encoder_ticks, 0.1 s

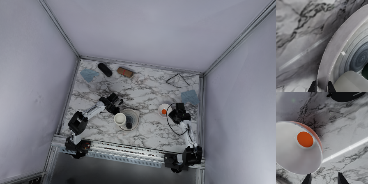R joints 12 94 70 -56 -9 52, 315 -309 99, 15 19 -97, -62 -74 -24, 35. L joints -32 117 80 -49 30 -11, 284 124 29, -21 -45 -87, -32 -81 49, 16. Camera 64 -65 1439, 29 4 -96, 15 -99 1
2182,3112,2841,1408,1947,2640,35,1687,3382,2954,1491,2388,1923,16

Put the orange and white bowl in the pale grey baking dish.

2188,3134,2812,1467,1943,2642,34,1687,3382,2954,1491,2388,1923,15
